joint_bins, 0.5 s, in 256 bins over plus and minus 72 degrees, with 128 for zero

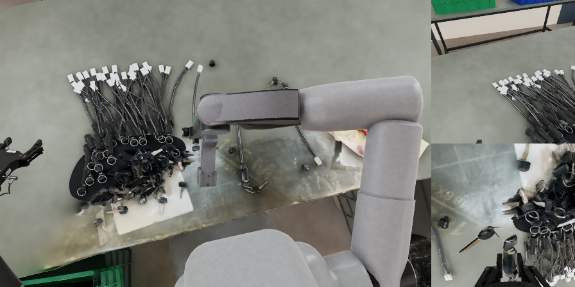R joints 110 20 -114 -99 7 -2 59, 411 21 110, 21 16 -96, 20 96 20, 19. L joints 2 50 -33 -104 -16 58 -59, 467 441 201, 76 -28 -59, -35 -94 0, 70. Camera 119 39 997, 28 -7 -96, -25 -97 0

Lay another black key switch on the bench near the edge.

129 123 129 111 134 150 132 0 128 128 128 128 128 128 128 255
